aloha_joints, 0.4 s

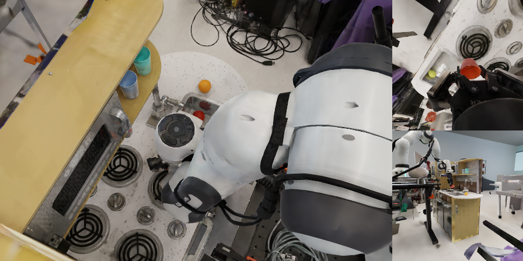R joints 20 47 -16 -123 18 175 35, 568 -21 93, 14 -14 -98, 68 73 0, 58. Camera 346 291 1045, 20 -40 -89, -89 -45 0
[0.355, 0.822, -0.282, -2.140, 0.314, 3.052, 0.615, 0.66]

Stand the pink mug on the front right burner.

[0.474, 0.825, -0.307, -2.169, 0.343, 3.075, 0.707, 0.20]
